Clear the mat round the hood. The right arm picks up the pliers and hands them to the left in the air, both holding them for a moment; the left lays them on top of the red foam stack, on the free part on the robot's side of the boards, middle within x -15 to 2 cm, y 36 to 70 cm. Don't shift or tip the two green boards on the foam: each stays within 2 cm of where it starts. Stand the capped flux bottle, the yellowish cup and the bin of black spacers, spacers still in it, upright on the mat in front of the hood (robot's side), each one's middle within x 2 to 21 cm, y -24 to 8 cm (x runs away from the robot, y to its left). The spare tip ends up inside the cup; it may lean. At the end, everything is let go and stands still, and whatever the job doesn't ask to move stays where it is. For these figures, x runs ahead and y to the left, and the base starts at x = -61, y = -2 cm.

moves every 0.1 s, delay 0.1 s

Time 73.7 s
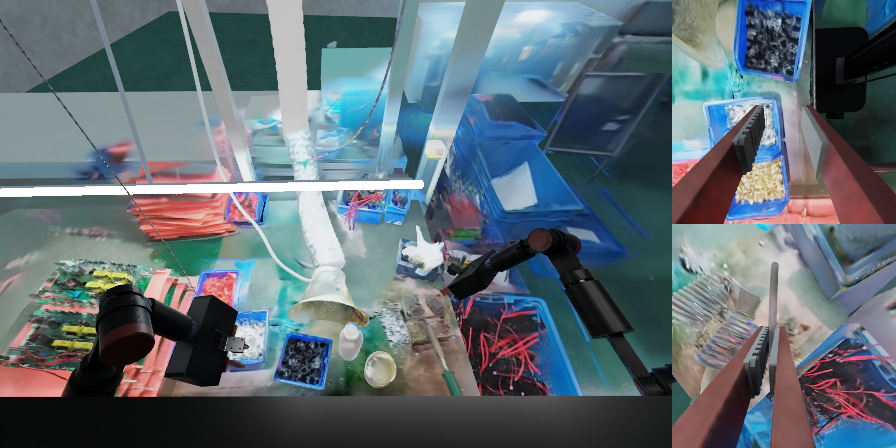C550 R576684339461592503573529562005e623621269 L446664291531595500497501400030e395636243 E500550

R487466476475517501496e479497520
R488464475475517500496e480497518
R490463474475516499496e480496517
R492464474477513498496e482496515
R493467478480511497496e484496513
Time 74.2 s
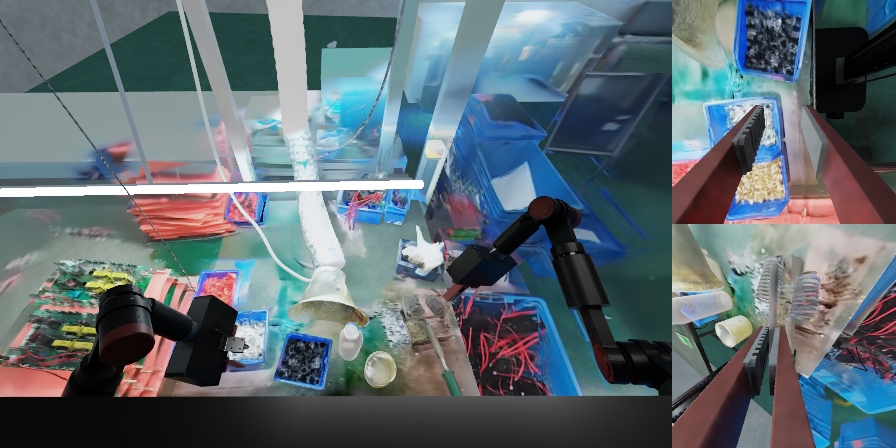C550 R570666325457586474586548516005e613620278 L446664291531595500497501400030e395636243 E500550

R495472481483509497496e487496511
R497478485487506498496e490497508
R498487492493503499496e494498504
R499495497e498499501
hold
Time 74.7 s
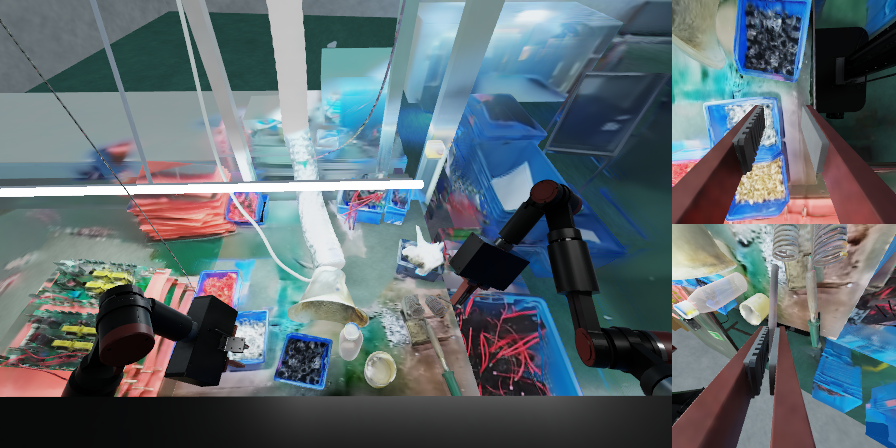C550 R568655318456580459589546494005e607619283 L446664291531595500497501400030e395636243 E500550

hold
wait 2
R495502497499501499496e497502499
R482509490496503498496e490507494
R467517479492506496496e481512488
R454521469488508495496e473516483
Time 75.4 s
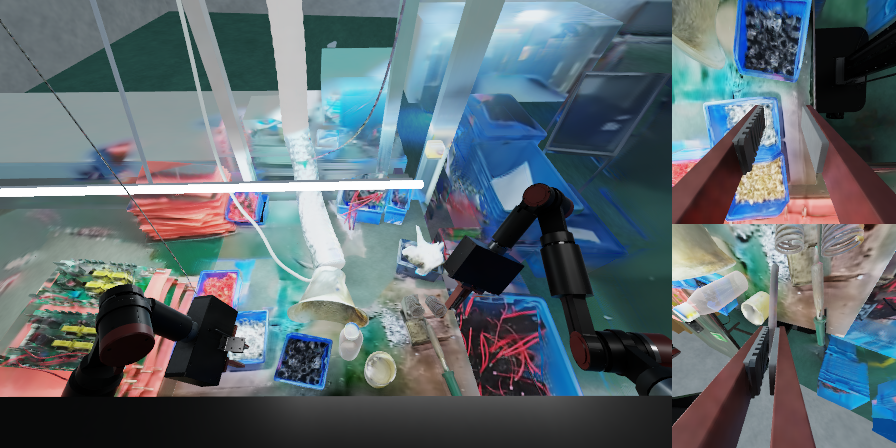C550 R563657314456579457589543488005e604620281 L446664291531595500497501400030e395636243 E500550

R446520462487509495496e468517479
R442517457487509494496e467516475
R442514455487509494496e467514474
R449508459488508495496e470511476
R461504468491506497496e477507481
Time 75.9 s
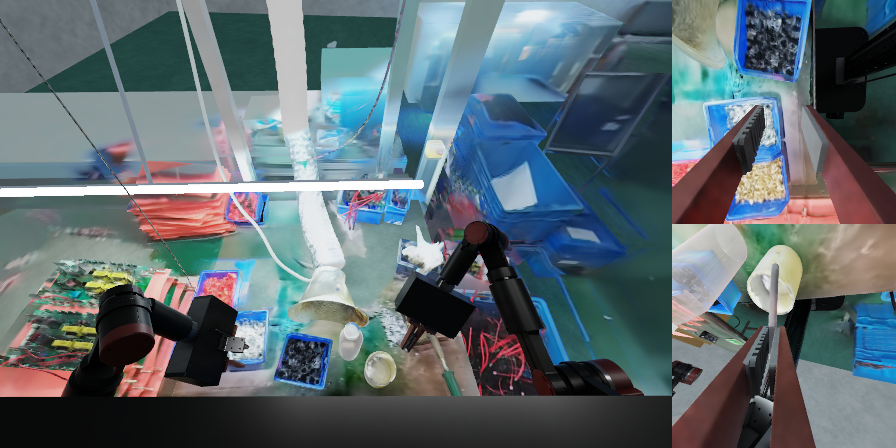C550 R532667291456571445589525461005e588628269 L446664291531595500497501400030e395636243 E500550

R476502480494504498496e487504487
R491500493e495501496
R498500498
hold
hold
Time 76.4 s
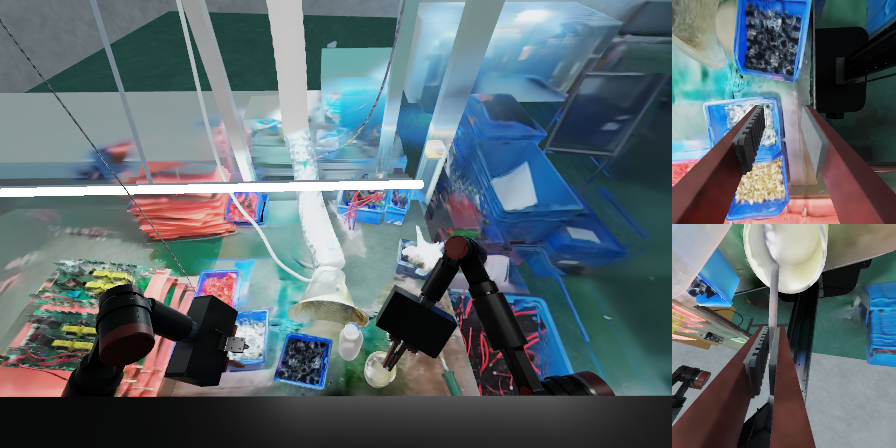C550 R526667286455569443588521457005e583630265 L446664291531595500497501400030e395636243 E500550

hold
R500505501
R500511501
R500513500
R500513500
R500513500
R500513500
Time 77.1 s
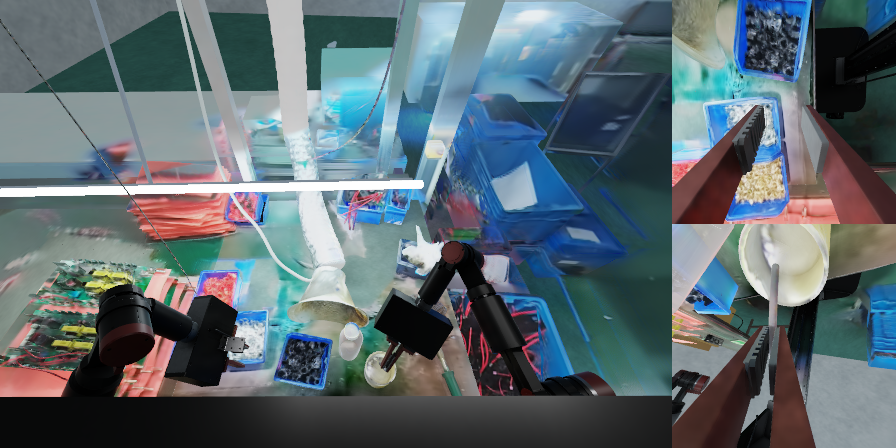C550 R525673287455569443587521457005e583630264 L446664291531595500497501400030e395636243 E500550

R500513500
R501512499
R501508499
R500507500
R500508500
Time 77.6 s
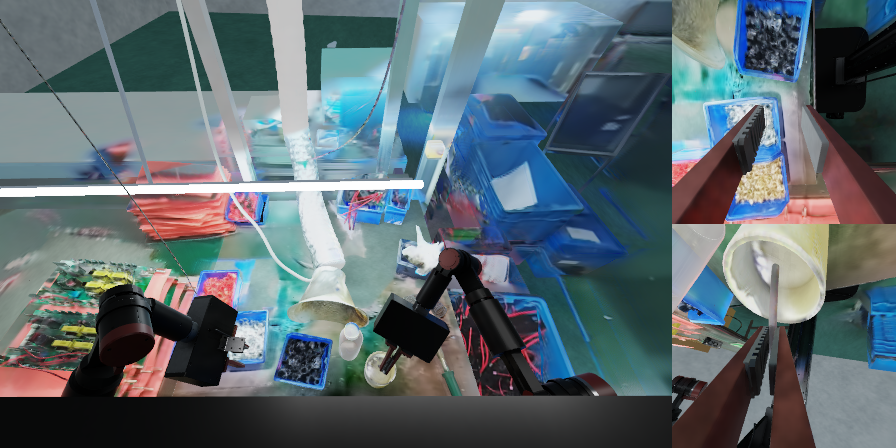C550 R526679287455569443587521456005e584631264 L446664291531595500497501400030e395636243 E500550

R500508500
R500504500
R500501500500500500522
R500500500501500500522
R500500500501500500515
